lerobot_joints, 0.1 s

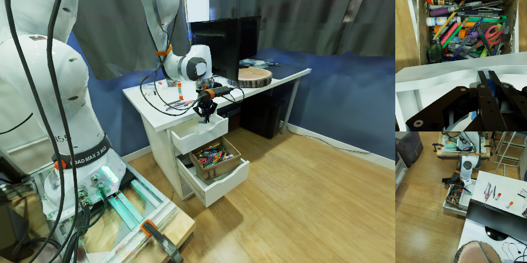R joints 7 29 -7 -131 -3 159 -63, 510 -15 4, -3 -7 -100, -92 38 0, 9. Camera -40 -475 431, 59 57 -57, 66 -75 -7
{"j1.pos": 7.4, "j2.pos": 29.5, "j3.pos": -7.4, "j4.pos": -131.2, "j5.pos": -3.4, "j6.pos": 159.0, "j7.pos": -62.9, "grip.pos": 10}

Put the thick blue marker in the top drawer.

{"j1.pos": 6.5, "j2.pos": 34.1, "j3.pos": -4.8, "j4.pos": -126.7, "j5.pos": -3.1, "j6.pos": 159.9, "j7.pos": -64.9, "grip.pos": 0}
